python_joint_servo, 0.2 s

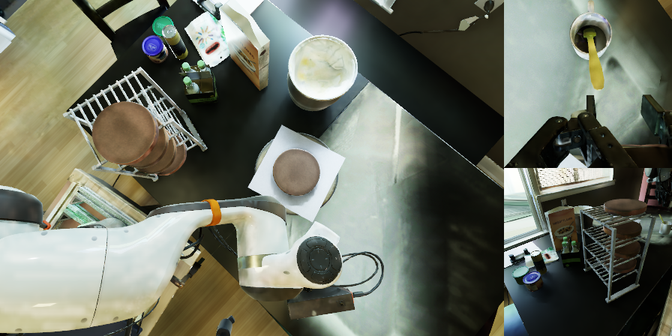R joints -29 26 -30 -105 -6 131 -95, 323 -573 257, -21 -22 -95, -70 72 -1, 50. Camera 430 -375 968, 7 9 -99, 54 -84 -4
arm.servo_j([-0.500, 0.458, -0.521, -1.833, -0.101, 2.292, -1.652])
arm.gripper.move(0.050)

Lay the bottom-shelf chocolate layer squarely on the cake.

arm.servo_j([-0.375, 0.274, -0.560, -2.058, -0.167, 2.257, -1.388])
